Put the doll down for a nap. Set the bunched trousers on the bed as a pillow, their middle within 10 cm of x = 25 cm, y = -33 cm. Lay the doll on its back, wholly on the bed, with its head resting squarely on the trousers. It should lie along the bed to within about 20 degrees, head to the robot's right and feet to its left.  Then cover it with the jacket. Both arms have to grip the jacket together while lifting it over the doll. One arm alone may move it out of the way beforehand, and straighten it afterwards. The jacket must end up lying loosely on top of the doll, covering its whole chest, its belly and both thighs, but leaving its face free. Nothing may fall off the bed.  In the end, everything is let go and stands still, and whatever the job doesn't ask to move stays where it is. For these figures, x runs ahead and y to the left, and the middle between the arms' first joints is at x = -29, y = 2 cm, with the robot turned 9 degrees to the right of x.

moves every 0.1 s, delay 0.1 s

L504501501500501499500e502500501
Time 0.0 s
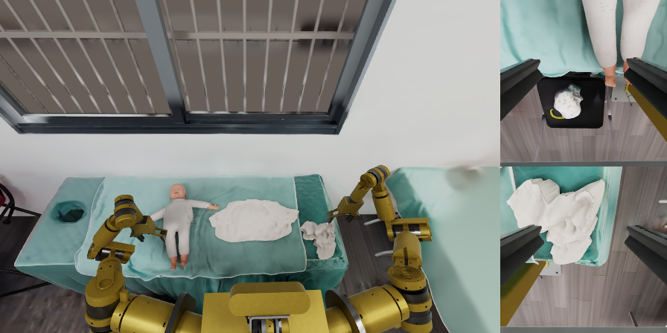C551 R621787383498600499600502506090e658735348 L385785356498600499600502503092e351738330

R497500501 L516504503499504497500e507502504
R497499501 L530507505497508495500e514503509
L545510507496512493500e522505513
L557512509496516492500e529505516
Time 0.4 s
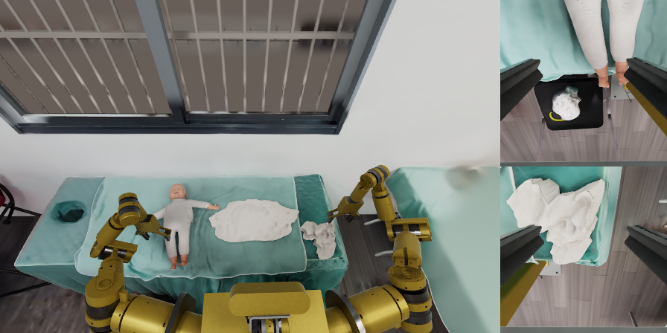C551 R621787383498600499600502506090e658735348 L398788360505600496599494488092e358738333

L568513510496519491500e535505518
L577514509497521490500e541504519
L583514508498523490500e545503518
L587514507499525490500e550501518
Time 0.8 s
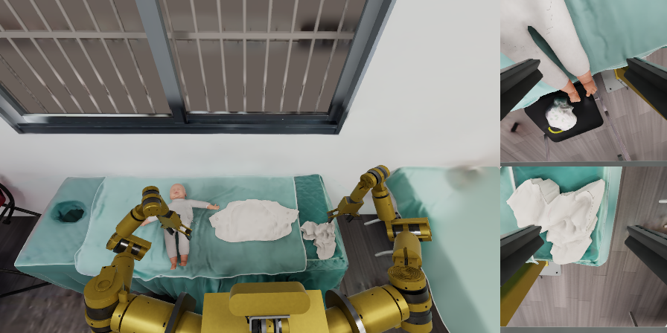C551 R621787383498600499600502506090e658735348 L425793365515598490590482461092e371739340

L590514506501526490500e553499516
L590515503502526491500e556497513
L588514502504526492500e558495510
L586513501506526493500e558492507
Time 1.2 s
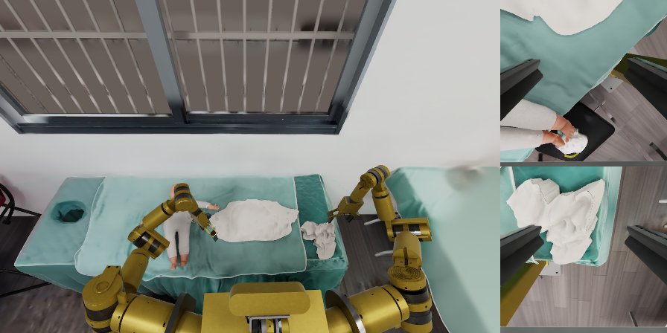C551 R621787383498600499600502506090e658735348 L461800370523597487565475428092e392738346

L582512499507526494500e557490504
L576511499509525495500e555489500
L570509499510523496500e551489497
L563507499510521497500e547488495
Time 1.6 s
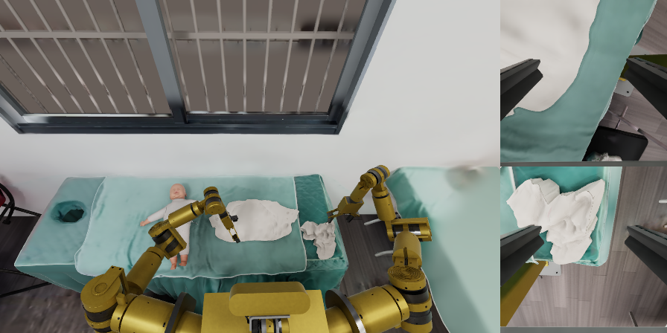C551 R621787383498600499600502506090e658735348 L495806373525597493528486405092e414734347

L555505499510519498500e542488493
L547503499509516498500e535490492
L538501498507513498500e528492492
L528500498505510499500e521494494
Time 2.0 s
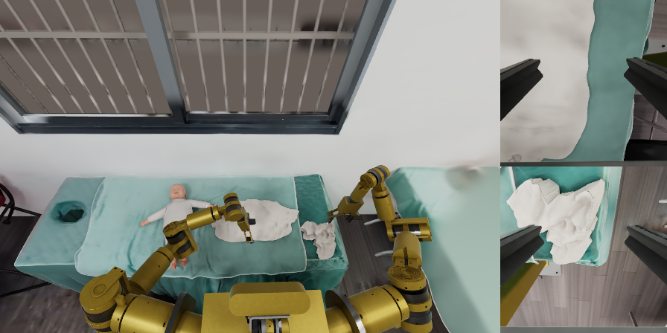C551 R621787383498600499600502506090e658735348 L510808375525597500507498400092e426730346

L518499497503505499500e513496496
L509499496e506499498
L503500496
L503500496
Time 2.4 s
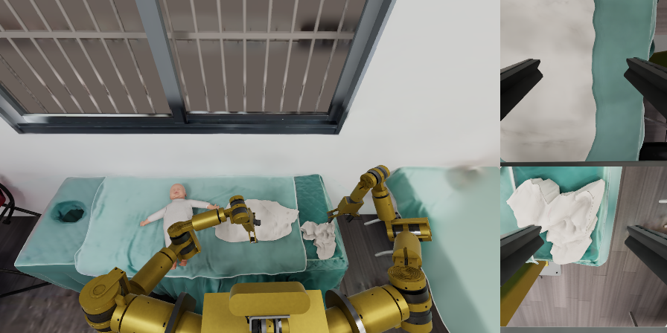C551 R621787383498600499600502506090e658735348 L514808376525597502502502400092e430729345

L503499496
L503499496
L503500496
L502500497
hold
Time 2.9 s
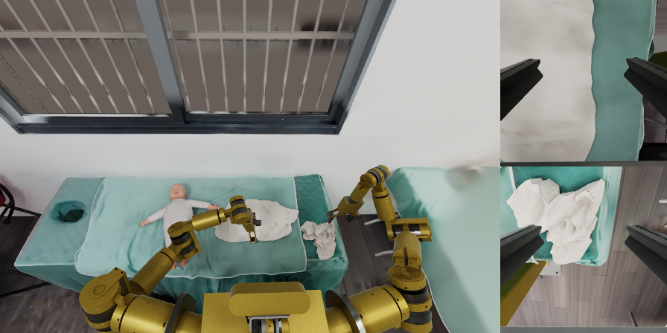C551 R621787383498600499600502506090e658735347 L514807376526597502502502400092e430729345

hold
R497502499e499500500
R488507497501501499500e497500501
R477512493501502498500e495500502
R468515488e493500503
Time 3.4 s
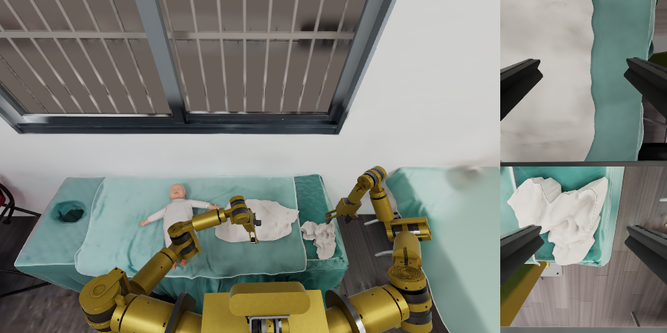C551 R616790381500600499600500503090e657735348 L514807375526597502502502400092e430729345

R464517483501501499500e492499503
R464518478e492499503
R468517475500500499500e493499503
R476514477499501499500e494498503
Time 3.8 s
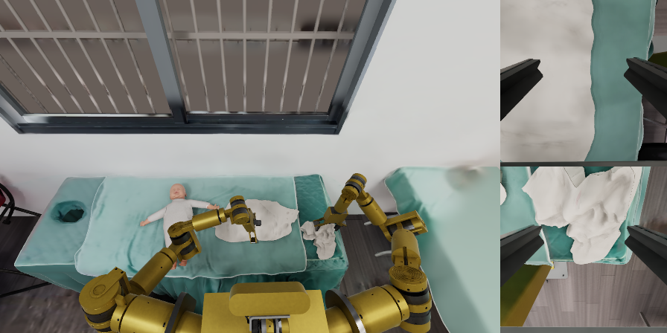C551 R602798372501600500600499500090e655735348 L514807375526597502502501400092e430729345

R486508485e496499502
R494503495e499500501
hold
hold
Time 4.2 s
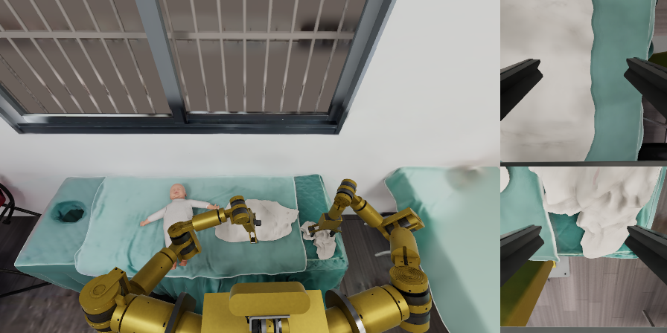C551 R598800369501600500600499501090e653734349 L514808375526597502502501400092e430729345

hold
hold
R500506501500499500467 L502505499500500500470
R500511501500499500467 L504510499500500500470
R500513501499499500477 L505512497500500500478
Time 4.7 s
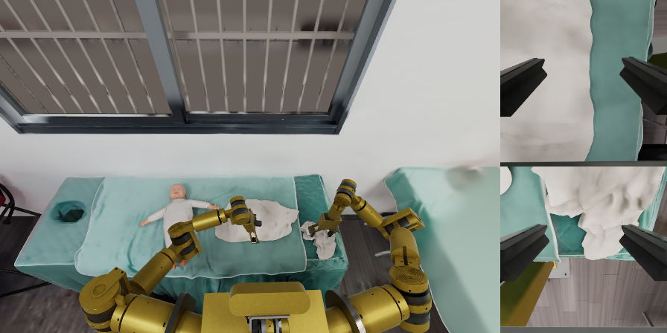C551 R597802369501600500600499501062e653735349 L516809375526596502503501400066e431730344

R500512501 L504511497
R500510500500499500500 L503510497e502496501
R501509500 L503509498e501495502
R500509500500499500474 L500507502500500501477
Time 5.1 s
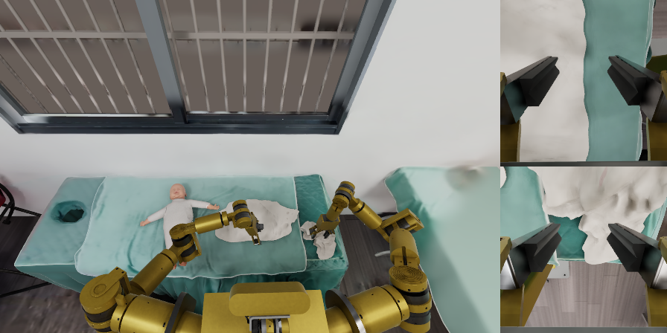C551 R597806370500600500600500503052e654737347 L517814373526596501502501400057e432730343

R500508500500499500474 L501507500500500501477
R500507500500499500483e503497500 L503506500500500500484
R501506501e503497500 L503505499
R502505502 L502505499
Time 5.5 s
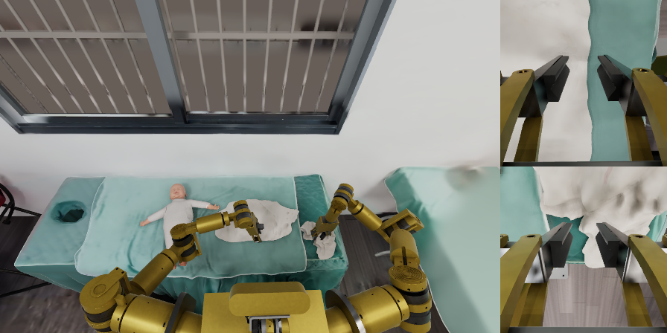C551 R597809369501600500600499505029e655737347 L518816374526597501503501400035e433730343

R500505501499499500500 L502505498
R500505500 L501505499e499494503
R500505500 L501504499e499493504
R500504500 L499503503
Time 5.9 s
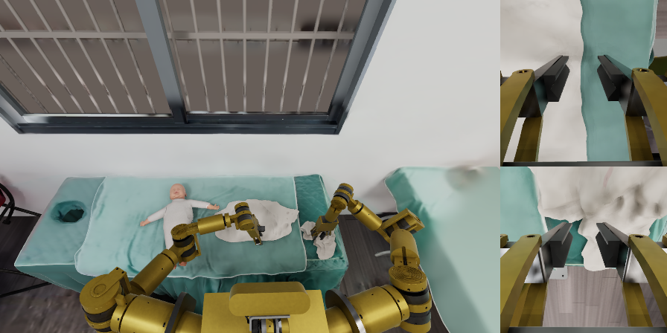C551 R597811370500600499600500505029e655737347 L519818372526597501502500400035e433730343

R500503500 L500503501
R500503500 L501502500500499500500
R500503500 L501502500
R500503500 L500502500
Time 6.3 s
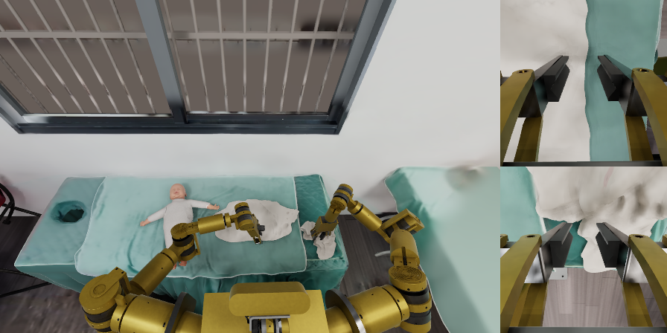C551 R597812370501600499600499505029e655737346 L519819373526596501503501400035e433729344

R501503500e503496501 L500502500e499494503
R500502500e503496501 L500503500e499493504
R500502500501499500500 L498502503
R500502500 L499502502
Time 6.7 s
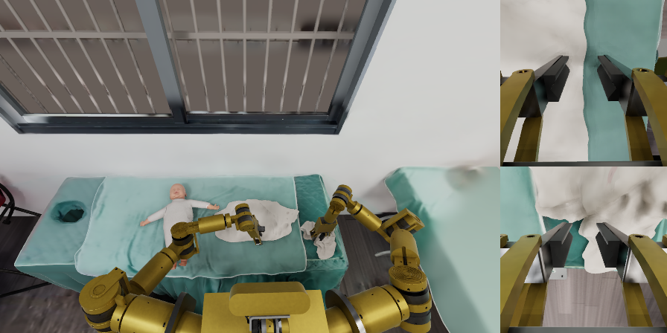C551 R597813370500600500600500506029e656737346 L520820372526597501503500400035e433728344

R501502500 L500502501
R501502500 L500502500
R501503500 L499502500
R501503500 L499502500
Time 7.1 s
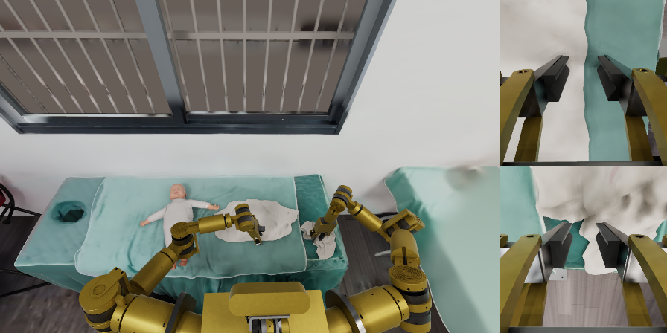C551 R597814370500600500600500506029e656737346 L520820372526596501503500400035e433728344

R500502499 L500502500
R500501499499500499471 L500502501500500500465e500495502
R500501500500500500471 L500501501500500500465e500494503
R499500501500500500482 L498500502501500501477
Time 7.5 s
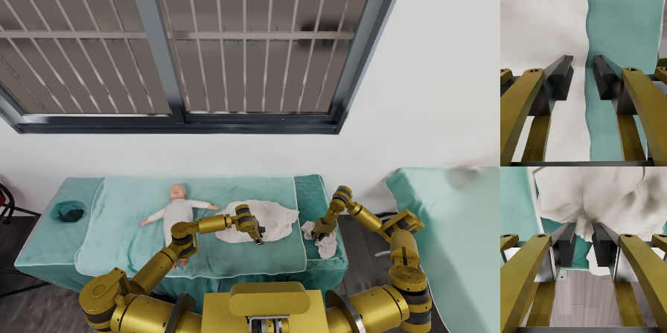C551 R597815370500600500600500506009e656737346 L521821372527596501503500400009e433727344

R500500500500500500492 L499500501501500501493
R500500500500500500492 L499500501500500500493
R501500500500500500492 L499500500500500500493
hold
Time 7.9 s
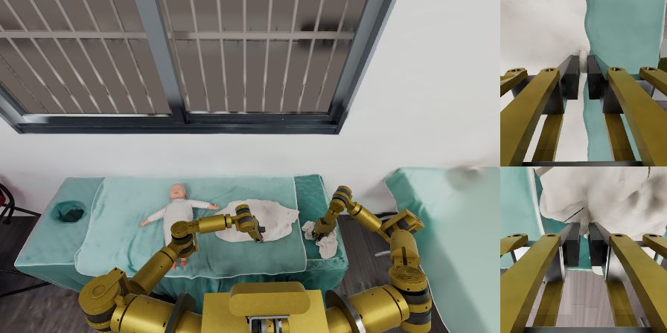C551 R597815370501600500600499506009e656738346 L520821372526596502503501400009e433727344

hold
hold
hold
R500494500 L500499499
R500488500 L500499498
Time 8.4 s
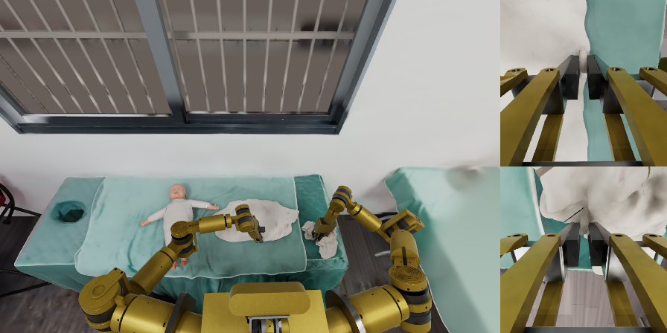C551 R597813370501600499600499506009e656737346 L520821372526597502503501400009e433727345

R500486501 L500499497
R500486501 L500498497
R500486501 L499498497
R499485502 L500499497
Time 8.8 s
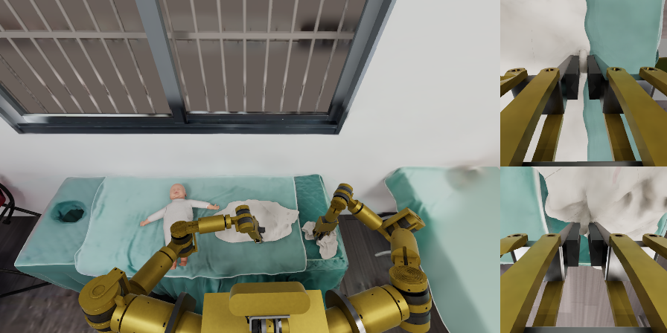C551 R597808370501600499600499506009e655735348 L520821371526597502503501400009e432727345

R499485502 L500499497
R499487501 L500498497e497494504
R499487501 L500498497e497493504
R499486501 L498498499
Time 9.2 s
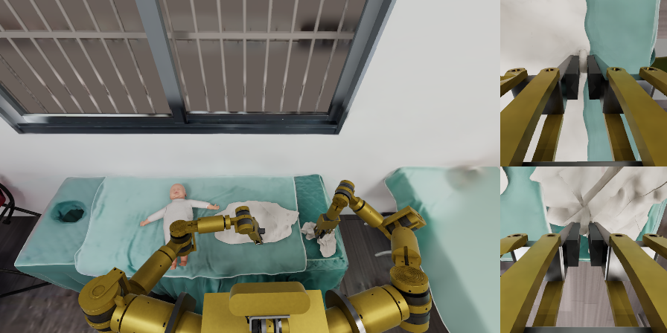C551 R598803370501600499600499506009e655733349 L519820370526597501503501400009e432726345

R499488501 L499499499
R499489502 L499500493
R500488503e500489505 L499500487
R500487504e500488506 L499500485500502500493
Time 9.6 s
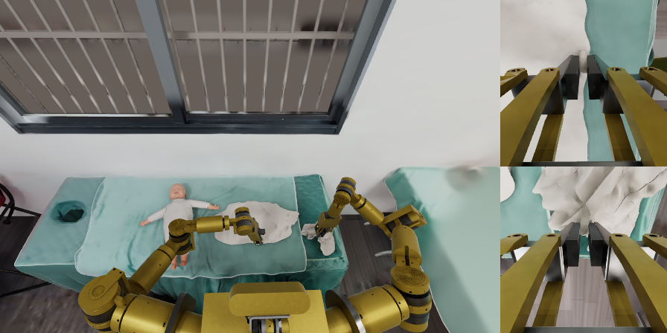C551 R597798370501600499600499506009e654730351 L520820367526597502504501400009e430726346

R501489504 L499501488
R499490506 L499501488
R499490507 L498501486500501500493
R499489507 L498501485e494499503
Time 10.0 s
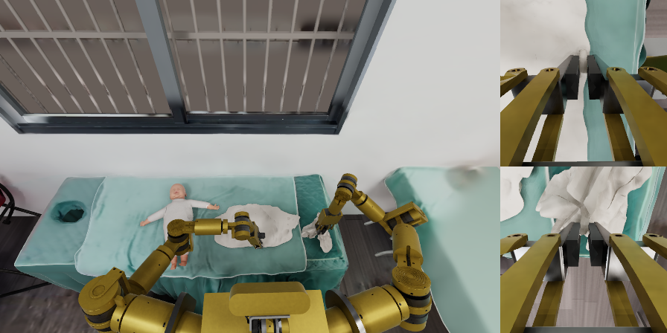C551 R597794373501600500600499506009e654727353 L519820362526597502502501400009e429727346

R499489507 L498500485500502500493e495498503
R500490508 L498500486
R499490508 L499500486
R499492505 L499501490
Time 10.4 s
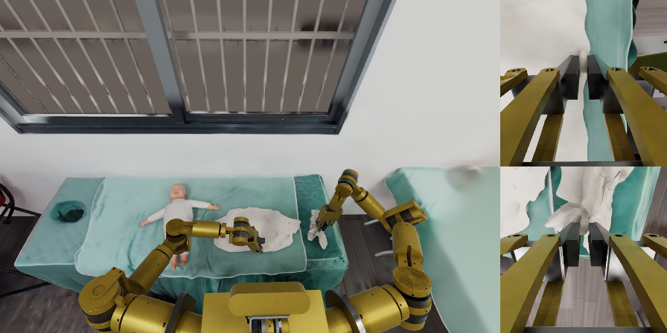C551 R597790375501600500600499506009e652725354 L519820356526597501500501400009e427727347

R499496507 L498501490500501500493
R500498511 L498500487
R500498513 L498500485499502500493
R500498513 L499501485
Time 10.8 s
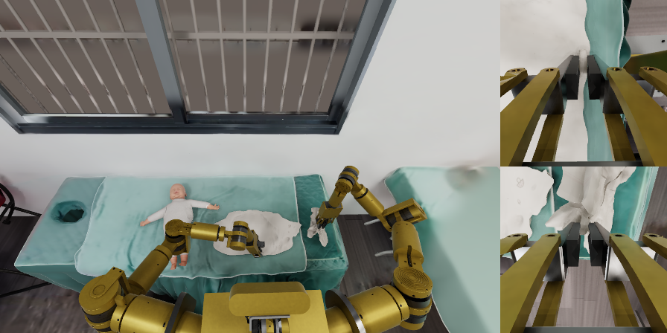C551 R597788380501600499600499506009e651723355 L518820351526597500499501400009e426728347

R499498512 L499501485
R499498512 L498501485500501500493
R499499508 L499500490
R500499508 L499500490
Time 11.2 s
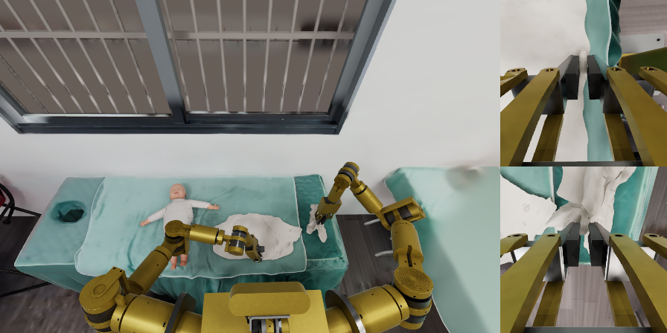C551 R597788383501600499600499506009e649722356 L518820346526597500498500400009e426730346

R500499511 L499500487500501500493
R499498512 L498501485
R499498507 L499501491
R499499503 L500500497500501500538
